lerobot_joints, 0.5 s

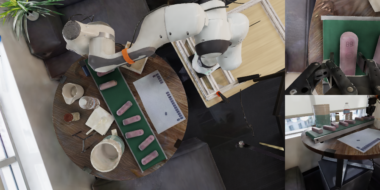R joints -9 20 -15 -93 5 112 -27, 608 -249 60, -1 0 -100, -6 100 0, 45. Camera 510 96 963, -3 -7 -100, -89 45 0
{"j1.pos": -9.3, "j2.pos": 19.8, "j3.pos": -15.0, "j4.pos": -92.6, "j5.pos": 5.1, "j6.pos": 111.6, "j7.pos": -27.4, "grip.pos": 53}

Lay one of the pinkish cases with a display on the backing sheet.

{"j1.pos": -9.3, "j2.pos": 18.6, "j3.pos": -14.7, "j4.pos": -94.4, "j5.pos": 5.1, "j6.pos": 113.1, "j7.pos": -27.5, "grip.pos": 52}
